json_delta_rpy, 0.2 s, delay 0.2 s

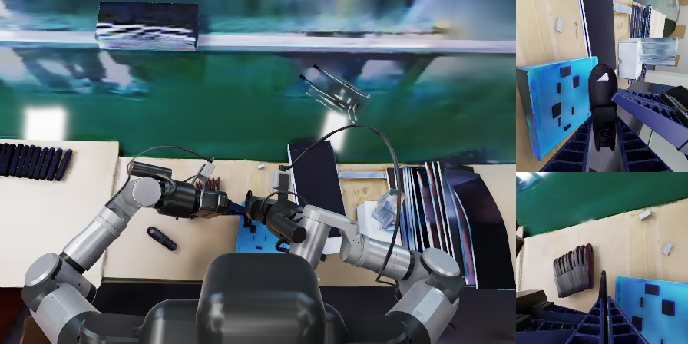R 353 -9 129, 50 43 -75, -1 -87 -50, 7. L 328 12 120, 0 -87 -49, -2 -49 87, 27. Camera 76 -20 1268, 30 0 -95, 1 -100 0

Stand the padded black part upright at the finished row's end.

{"right": {"grip": 0.00}, "left": {"position": {"x": 0.0, "y": 0.7, "z": 0.1}, "grip": 0.40}}
